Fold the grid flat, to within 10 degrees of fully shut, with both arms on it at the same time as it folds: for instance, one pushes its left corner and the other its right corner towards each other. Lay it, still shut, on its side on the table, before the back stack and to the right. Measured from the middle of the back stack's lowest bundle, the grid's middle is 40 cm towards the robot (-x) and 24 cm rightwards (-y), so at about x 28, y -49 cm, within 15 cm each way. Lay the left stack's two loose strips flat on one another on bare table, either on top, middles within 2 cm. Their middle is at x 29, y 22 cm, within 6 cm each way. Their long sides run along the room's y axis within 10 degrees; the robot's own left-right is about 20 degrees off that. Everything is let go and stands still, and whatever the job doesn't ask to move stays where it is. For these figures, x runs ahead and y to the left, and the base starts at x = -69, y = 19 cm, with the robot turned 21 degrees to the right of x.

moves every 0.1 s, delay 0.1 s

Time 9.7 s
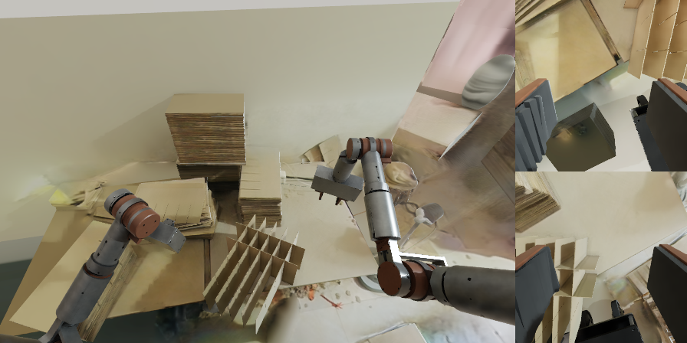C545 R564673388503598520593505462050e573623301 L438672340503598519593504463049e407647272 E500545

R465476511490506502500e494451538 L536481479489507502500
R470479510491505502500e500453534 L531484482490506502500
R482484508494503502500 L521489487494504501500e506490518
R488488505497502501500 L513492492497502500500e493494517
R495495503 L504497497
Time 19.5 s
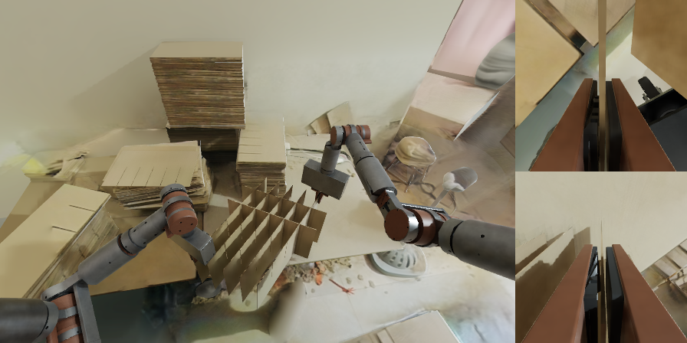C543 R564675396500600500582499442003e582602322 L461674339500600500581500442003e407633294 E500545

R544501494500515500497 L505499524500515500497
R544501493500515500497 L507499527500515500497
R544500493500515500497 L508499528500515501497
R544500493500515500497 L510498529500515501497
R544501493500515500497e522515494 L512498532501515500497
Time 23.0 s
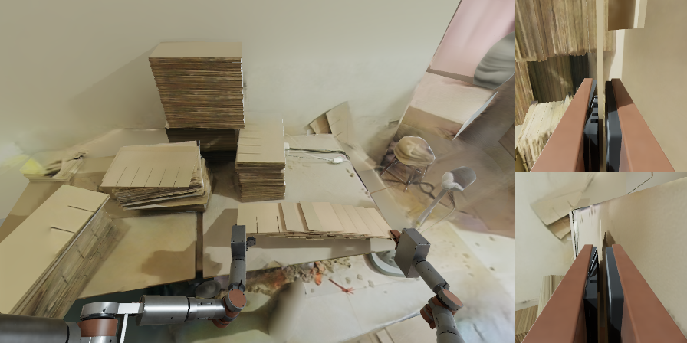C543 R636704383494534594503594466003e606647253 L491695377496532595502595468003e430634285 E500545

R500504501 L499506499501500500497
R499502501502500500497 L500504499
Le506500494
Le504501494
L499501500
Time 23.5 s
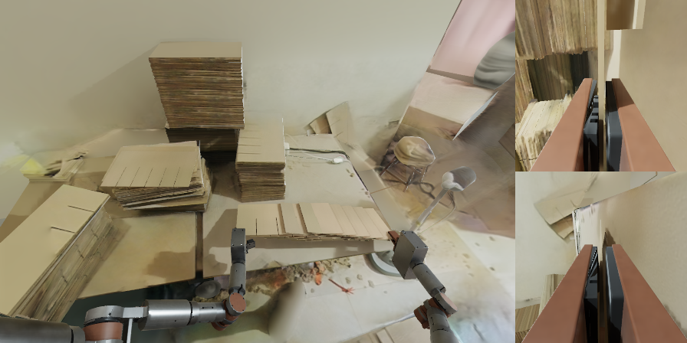C543 R636706383494531595502595469003e604647256 L490697377495531595502595469003e433634283 E500545

hold
R500499500500500500515 L499501500501500500514
R500500500500500500515 L500500500501500500514
L501500500500500501505
hold
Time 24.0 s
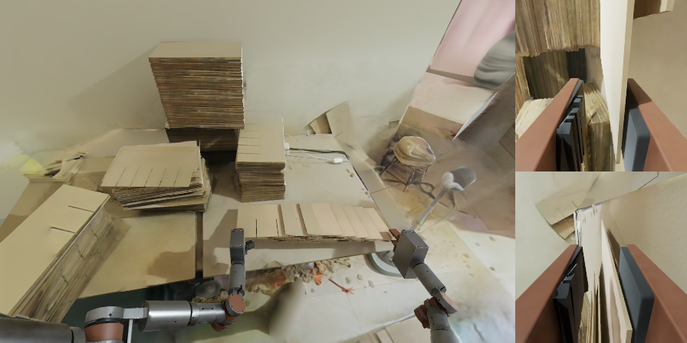C543 R636705383494531595502595469018e604647256 L489699376495531595503595469017e433634282 E500545

hold
hold
R500506499494500500509 L500509498494500500509
R500511498488500500509 L500518496488500500509
R500512497487499499509 L499520496487499499509
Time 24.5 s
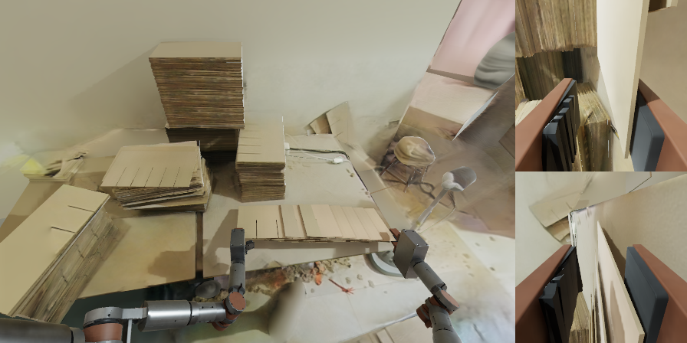C543 R637706383495537593501593463026e607647255 L490701376495537593502593463025e432634282 E500545

R500512497487499498507 L499520497487499499507
R501507498487499498508 L499515498487500499508
R501501500487499498507 L500509499487500499507
R502500500487500498508 L501506499487500499508
R502499500487500499506 L499506499486499499506
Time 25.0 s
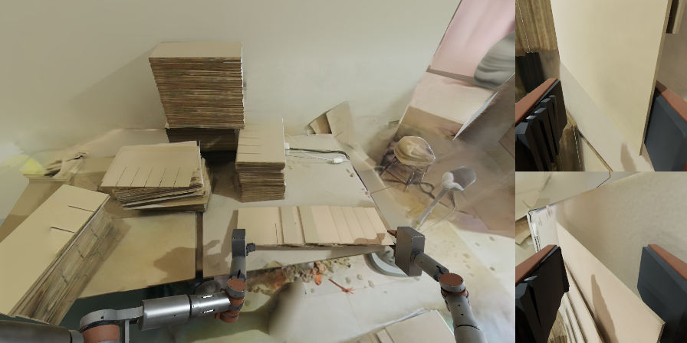C543 R636711382495560580504580440042e616647252 L490709374496560580503580440041e431635281 E500545

R501499501487500499507 L500505500486499499507
R501499502488501499506 L501505500487500499506e499494516
R500498498494501500500 L501502496493500499500e494497513
R500498494 L502498493
R501501485 L500500486
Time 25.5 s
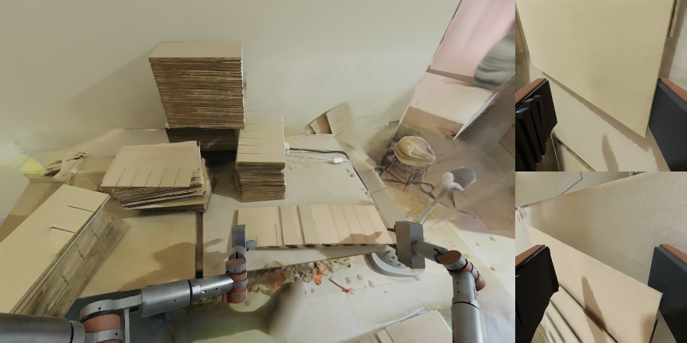C543 R637710381496574568505568427052e611647260 L490711373497574567506567426051e430634284 E500545

R501501480 L500502480
R501498479 L501498479
R501494480 L501494480
R501493485 L501493485e493505495
R501493490 L501494490e495503499
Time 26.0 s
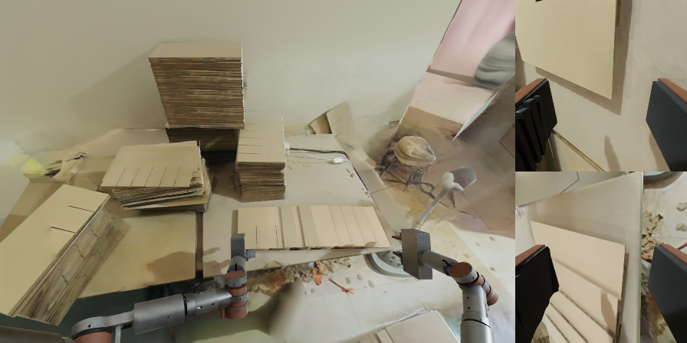C543 R637708372496574568505568427052e611647251 L491709363496575566505566425051e427638278 E500545

R500496496 L501497496
hold
hold
hold
R500498499 L496495501501499500500
R500495499 L493490502503499501500
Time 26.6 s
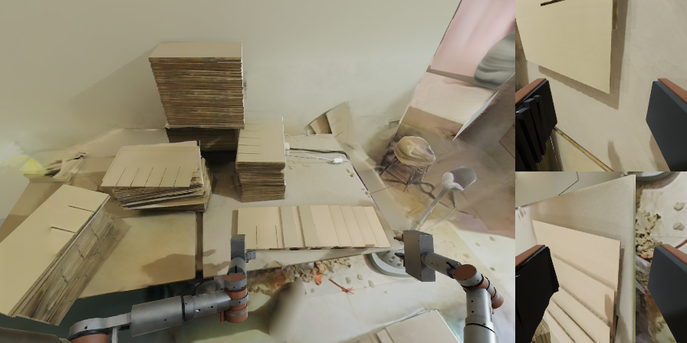C543 R637706370496574568505568427052e610647249 L491707362496574567506567426051e425639277 E500545

R501488499500500500506 L487481504505499501500
R501483498500500500506 L481473506506498501500
R501478498500500500507 L476466507508498501500
R501476497500500499506 L473461508510498501500
R501476497500500499507 L472461508510497501500
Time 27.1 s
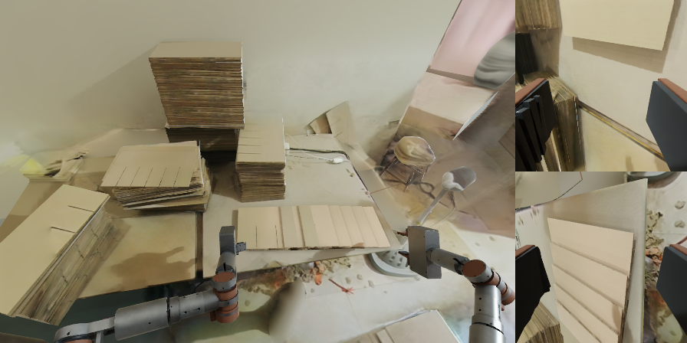C543 R637697369496574567505568426062e610647249 L481692365492566575507575435051e417641276 E500545

R500476497500500500505 L472460509509497501500e483506490
R501481499 L471462512510497502500e484505490
R501486499 L469466515510497502500
R501492499 L467468519510497501500
R501497500 L465470523511497501500
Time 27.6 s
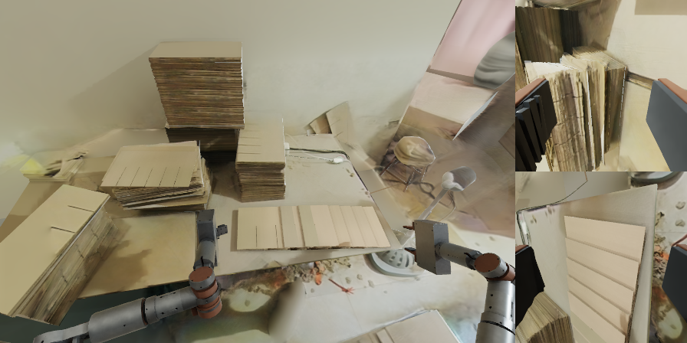C543 R637687367496574567505567426068e609647249 L465671371487550586507587450051e407643273 E500545

L465471524512497502505e481500501
L464471525512496502505e483500501
L467476522509496501500
L472478519508497501500
L481484513506498501500
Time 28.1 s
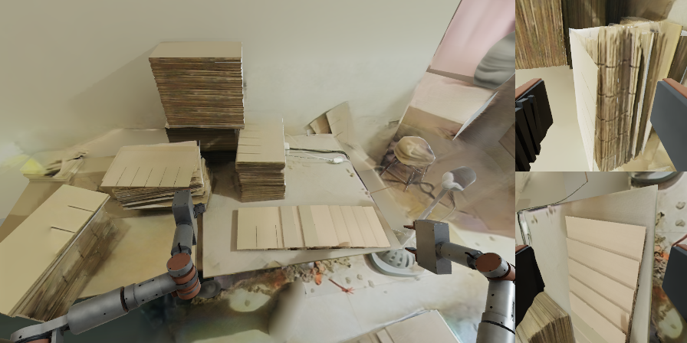C543 R637687367496574567505567426068e609647249 L446656383479532593507595469055e396642275 E500545

L488491508504499501500
L495496504
hold
hold
hold
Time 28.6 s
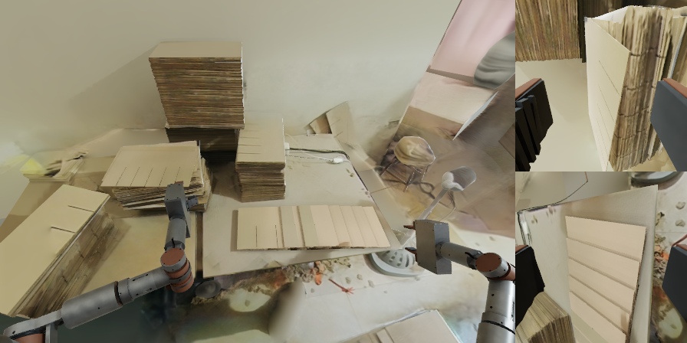C543 R637687367496574567505567426068e609647249 L442652386478527594506596474055e393642277 E500545

L499503502502500500500
L499505504504500501500
L497510507507500502491
L496514510510500502491
L495516514511500503488
L495516517512500504490
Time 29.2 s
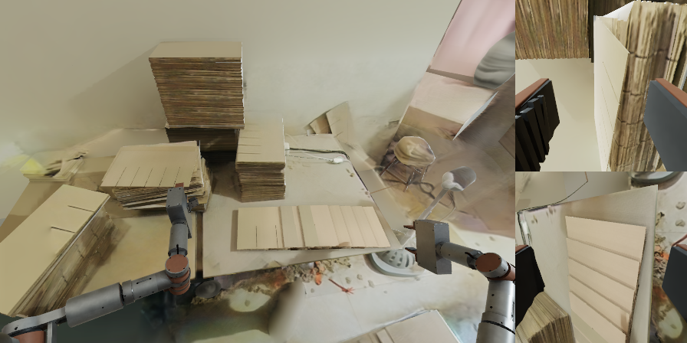C543 R637687367496574567505567426068e609647249 L440657390477513596505599487044e392641279 E500545

L495512518509500503489
L496508519506500502491
L496504518503500501493
L497502516500500500495
L498501511
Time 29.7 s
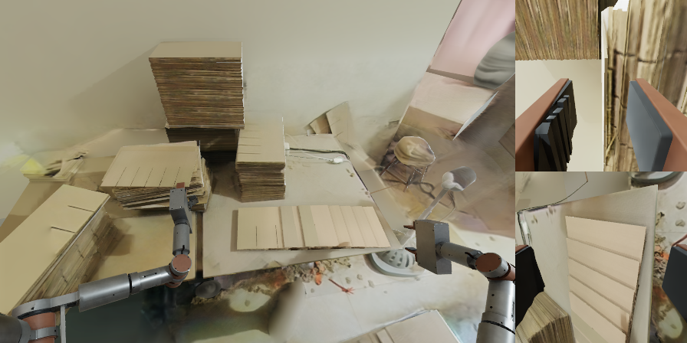C543 R637687367496574567505567426068e609647249 L437662400477500597499600500027e394638286 E500545

L499501506
L499501503500500500473
L500500501500500500473
L500500500500500500494
hold
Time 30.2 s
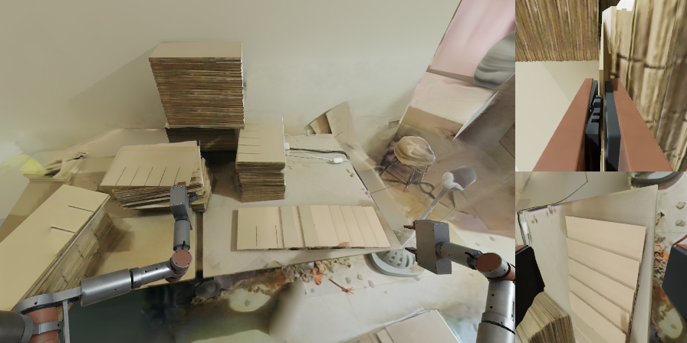C543 R637687367496574567505567426068e609647249 L437662402477500597499600500003e394637288 E500545

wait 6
L500497500
L500494500
L501488497
L502483494
L506485482500498501498
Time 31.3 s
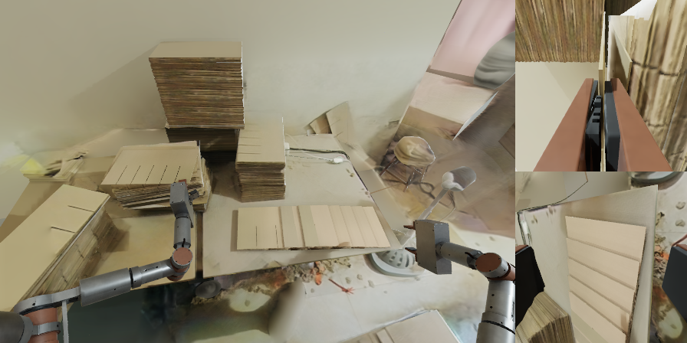C543 R637687367496574567505567426068e609647249 L438657402477501597501600500002e394638287 E500545

L509487472
L513494462500497500498
L517499454500496500498
L519501451499497501498
L518501451499497501498
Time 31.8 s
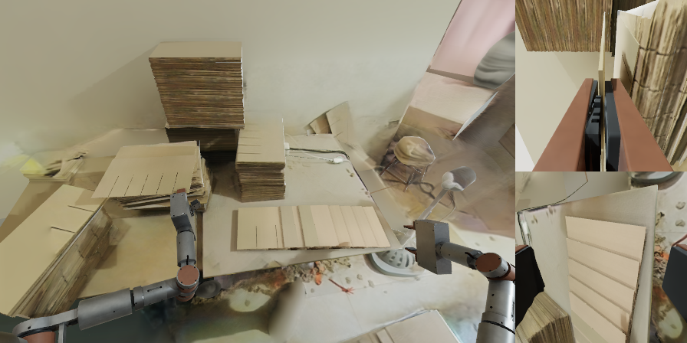C543 R637687367496574567505567426068e609647249 L443652383471500596501600500003e398642276 E500545

L518501451499496500498
L518501451499496500498e524509462
L518503453499497501498e523507461
L516507455498497501498
L512517466496497500498
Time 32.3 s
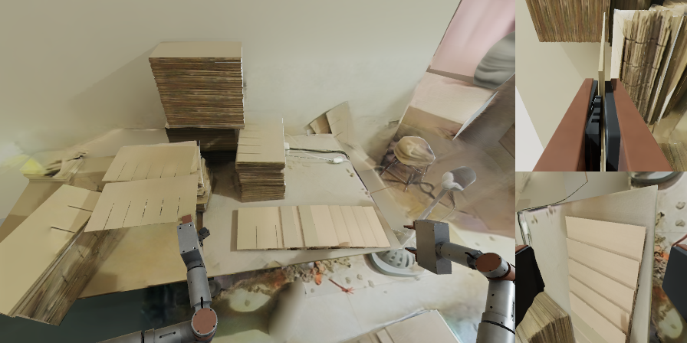C543 R637687367496574567505567426068e609647249 L453652357464500593501600500003e408646260 E500545

L509527476494498500498
L504539488493499499498
L501548496491500499498
L499550500490500500498
L499551502490500499498
